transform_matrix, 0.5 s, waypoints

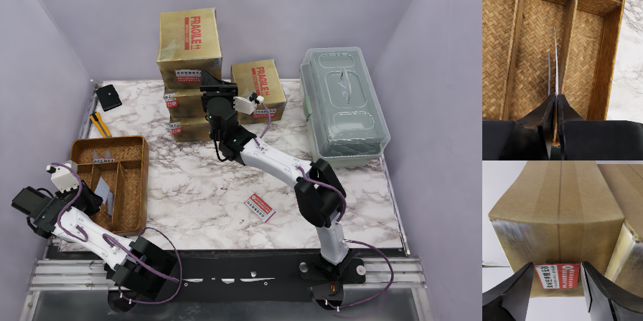R 468 96 318, 100 7 1, 1 -1 -100, 52. L 154 419 138, 73 5 -68, 28 -93 23, 0. Camera -133 -19 982, 46 1 -89, 4 -100 1
right matrix: 0.066 0.012 0.998 0.468 -0.998 -0.007 0.067 0.096 0.008 -1.000 0.012 0.318; gripper: 0.052
left matrix: 0.622 0.280 0.732 0.154 0.356 -0.933 0.054 0.419 0.698 0.227 -0.680 0.138; gripper: 0.000

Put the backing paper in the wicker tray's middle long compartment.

right gripper: 0.046
left matrix: 0.603 0.290 0.743 0.154 0.329 -0.939 0.099 0.429 0.726 0.185 -0.662 0.098; gripper: 0.020
